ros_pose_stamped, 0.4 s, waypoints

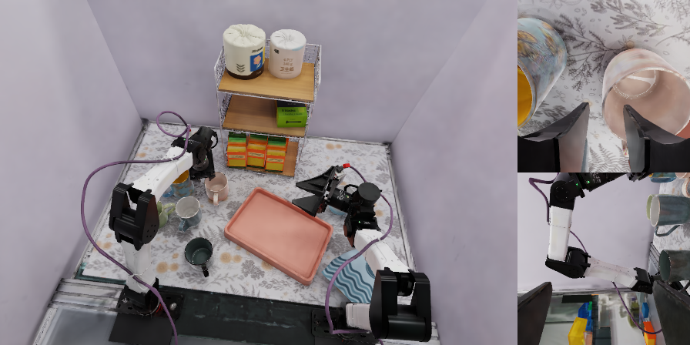R 308 -122 264, 38 93 -1, -2 -1 -100, 90. L 423 208 109, 38 11 -92, 29 -96 1, 33. Camera -115 -27 968, 56 4 -83, 10 -99 3
right_pose: {position: {x: 0.3084, y: -0.1223, z: 0.2636}, orientation: {x: -0.697, y: 0.141, z: -0.131, w: 0.690}}
right_gripper: {position: 0.0904}
left_pose: {position: {x: 0.4232, y: 0.2081, z: 0.1092}, orientation: {x: -0.969, y: -0.142, z: -0.201, w: 0.026}}
left_gripper: {position: 0.0333}

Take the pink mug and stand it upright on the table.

right_pose: {position: {x: 0.3084, y: -0.1223, z: 0.2634}, orientation: {x: -0.697, y: 0.141, z: -0.132, w: 0.690}}
left_pose: {position: {x: 0.3801, y: 0.2183, z: 0.1834}, orientation: {x: -0.945, y: -0.136, z: -0.294, w: 0.045}}
left_gripper: {position: 0.0377}
